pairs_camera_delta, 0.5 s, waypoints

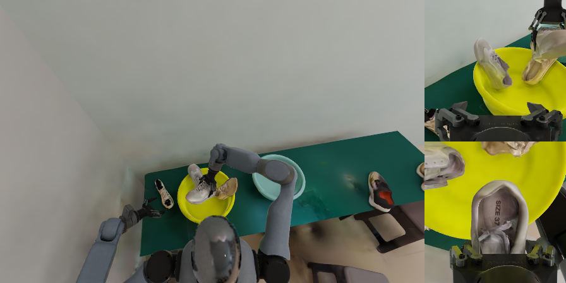R -51 317 1078, -33 88 35, 72 47 -50, 79. L -299 370 1053, 57 -12 81, 77 43 -48, 103. Camera 1304, -3 -62 -78

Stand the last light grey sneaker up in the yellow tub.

R: position x=-63 y=+108 z=+44 rotation rx=-11.8 ry=-22.5 rz=+6.4 grip=-40 | L: position x=+0 y=+0 z=+0 rotation rx=+0.1 ry=+0.0 rz=+0.0 grip=-1
